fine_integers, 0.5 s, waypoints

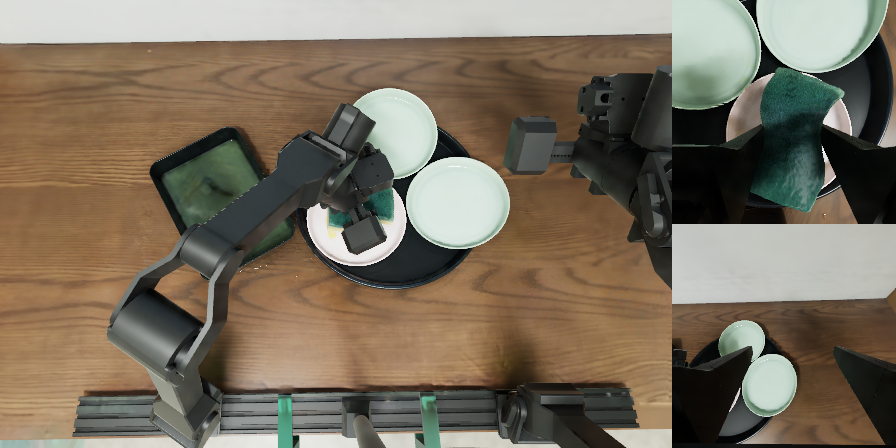R 358 -251 304, 77 1 -64, 0 -100 -1, 86. L 341 -5 78, 14 -37 -92, -93 -36 1, 50. Camera 63 34 781, 33 1 -95, 0 -100 0
35754,-25060,30415,-28371,37,-13211,8600,34076,-496,7838,23716,-16193,4782,5034

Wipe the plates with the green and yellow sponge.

35752,-25037,30415,-28373,11,-13212,8600,33978,226,5842,23842,-16127,4790,1038
